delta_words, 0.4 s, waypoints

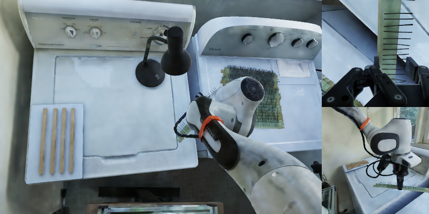R 341 774 203, 2 100 7, -74 -3 67, 47. Camera 875, 20 95 26, 98 -21 0

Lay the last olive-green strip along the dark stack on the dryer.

R right 181 down 21 near 13 tipaway 3 cw 26 tipleft 5 close 10
